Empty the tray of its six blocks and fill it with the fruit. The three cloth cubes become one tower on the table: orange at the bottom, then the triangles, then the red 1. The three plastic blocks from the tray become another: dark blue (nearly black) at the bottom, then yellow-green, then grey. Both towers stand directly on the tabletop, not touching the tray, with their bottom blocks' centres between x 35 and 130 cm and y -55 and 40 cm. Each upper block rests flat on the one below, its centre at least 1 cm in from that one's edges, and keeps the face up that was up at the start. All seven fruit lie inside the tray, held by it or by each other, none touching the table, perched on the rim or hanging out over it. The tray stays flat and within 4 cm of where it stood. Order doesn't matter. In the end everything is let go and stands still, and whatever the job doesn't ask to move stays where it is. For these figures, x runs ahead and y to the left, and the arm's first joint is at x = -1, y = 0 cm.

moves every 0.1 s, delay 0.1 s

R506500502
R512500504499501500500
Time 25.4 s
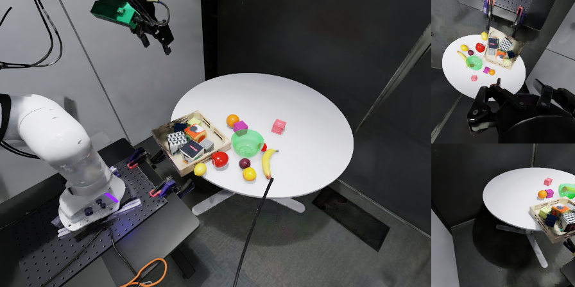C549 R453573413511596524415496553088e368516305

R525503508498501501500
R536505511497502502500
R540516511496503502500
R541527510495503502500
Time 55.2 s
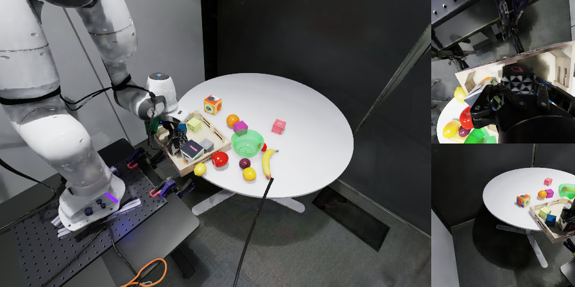C549 R451678407500600501467499594072e419514368

R492493496496500502490
R491481498496500503490
R489469501495500503490
R489451505496497502490
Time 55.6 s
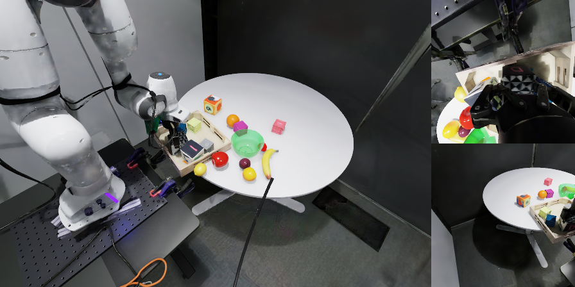C549 R450677407498600499467500594072e417512366

R491435509498495501490
R500426517499491499490
R508423523500488498490
R515438527500488498490
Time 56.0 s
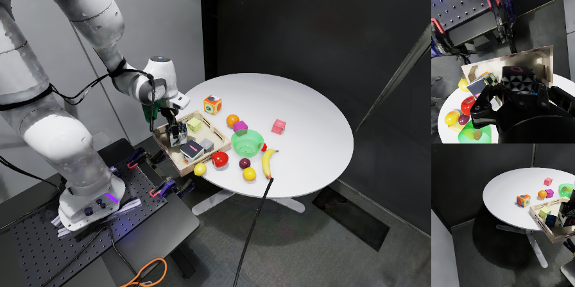C549 R451661414497600499460500592072e410508357

R519455530500489499490
R520471531499490499490
R515485523498492500490
R516492525497492500490
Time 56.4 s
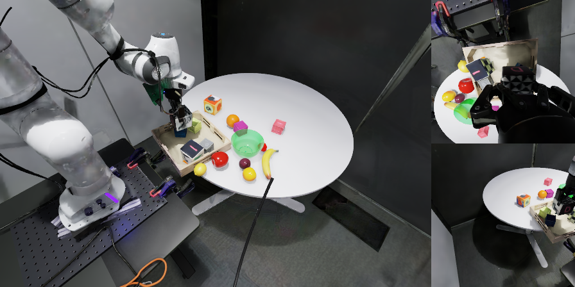C549 R458650424499600502451498587072e407506353

R518497529497492500490
R522498535497491500490
R517498528497493500490
R518498529497493500490
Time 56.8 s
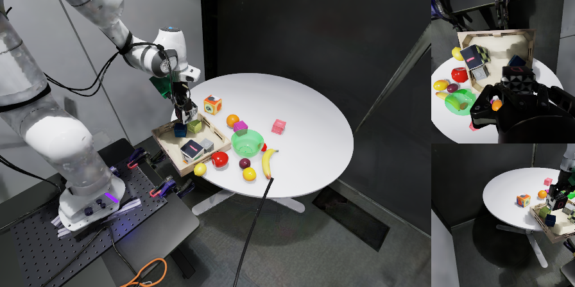C549 R464649433500600502445498583072e411508359

R519498531497493500490
R522497536497492500490
R517497529497493500490
R518497531497493500490
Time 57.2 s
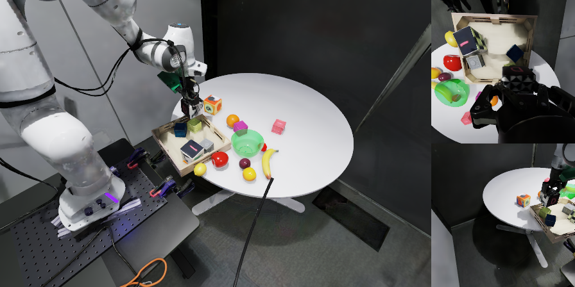C549 R470649443500600503439498579072e415511365

R519497533497492500490
R521496538497491499490
R517497531497493499490
R518498532497493500490
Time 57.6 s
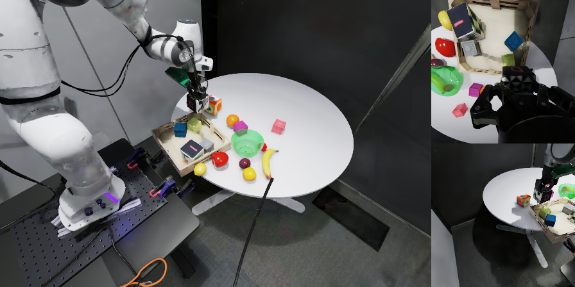C549 R476649453500600503434497575072e420516372

R519498533497492500490
R523498537496491500490
R517497528496493500490
R519499530496493499490
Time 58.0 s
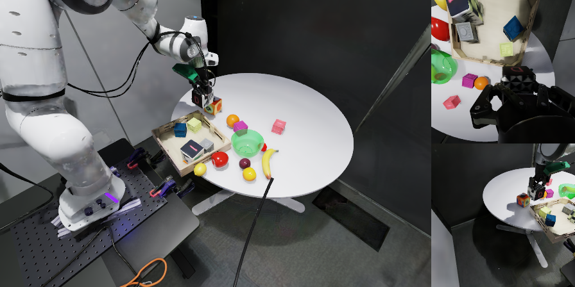C549 R482649463499600503428497570072e424521378

R520500532497493499490
R524499537497491499490
R519499528496493499490
R519502526496494499490
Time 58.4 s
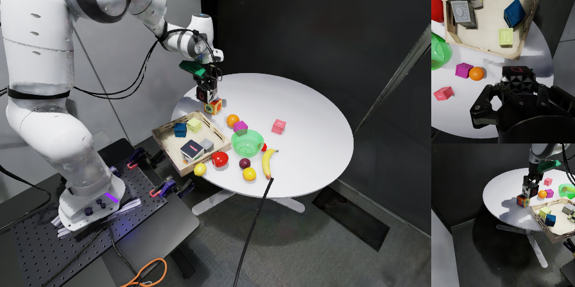C549 R488650472499600504423497564072e428527384

R518504523496494499490
R517504522496494499490
R516504520496494498490
R514502516496495498490
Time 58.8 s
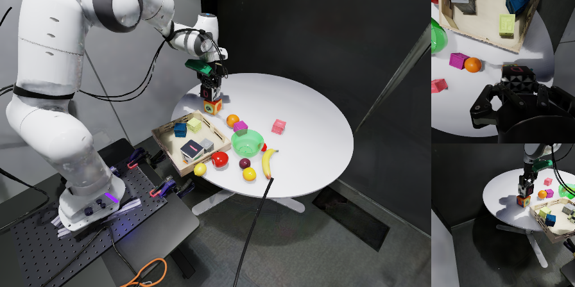C549 R492652479498600504420496560072e432533388

R510504510496496498490
R506504504496497498490
R504505500496498498490
R502504498496498498490
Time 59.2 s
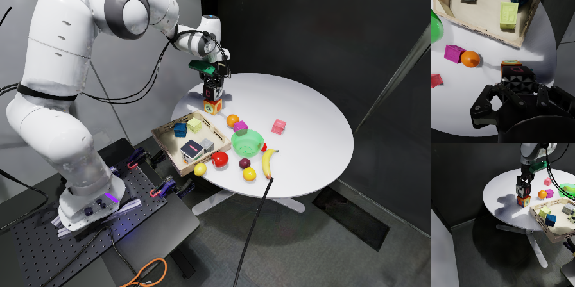C549 R494655482498600504419496558072e434537391

R502504498496498498490
R502503499497498498490
R503502499497498497490
R503500499497498497490
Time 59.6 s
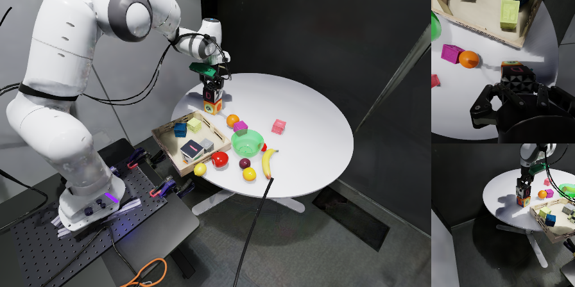C549 R494658482497600503418496558072e434539392

R503497499497499497490
R503496500497499497490
R502495499497499497490
R502495499497499497490
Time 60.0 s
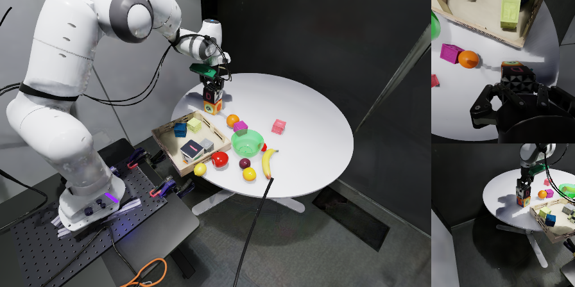C549 R494659482497600503418496557072e435539392

R502495499497499497490
R501495499498500498490
R499496498
R498497498
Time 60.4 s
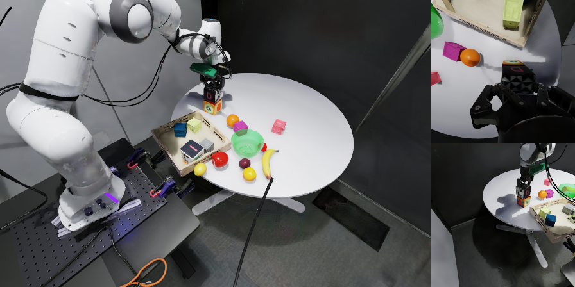C549 R495658482499600502417499556072e435539392

R498498498
R498498499
R498498499
R499498499
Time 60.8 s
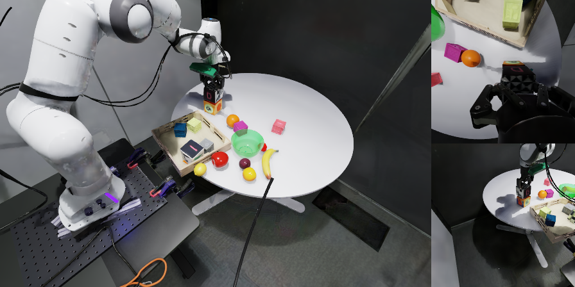C549 R495658482500600501418499557072e435539392

hold
hold
R500499499
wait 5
R501503500
R501505501501500499490
R501507501
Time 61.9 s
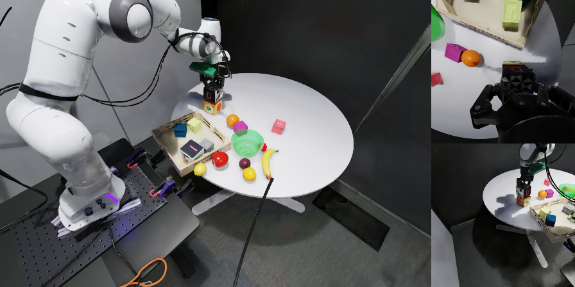C549 R494658482500600500418500557072e434539393

R501509502
R501508502501500499517
R502508503501500499517
R502507503501500499517
R502507503501500499511
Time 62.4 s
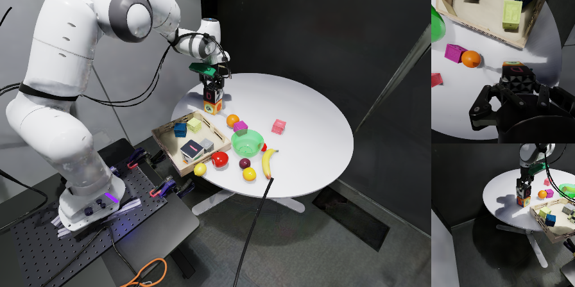C549 R494658482500600500418500557086e434539393

R502507503
R502507503
R502507503
R503505503
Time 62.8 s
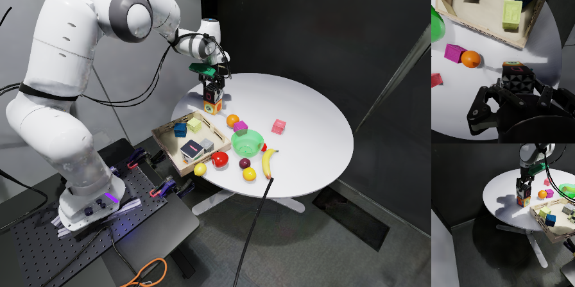C549 R494659482500600500418500557089e434539393

R502503503
R502501502
hold
hold
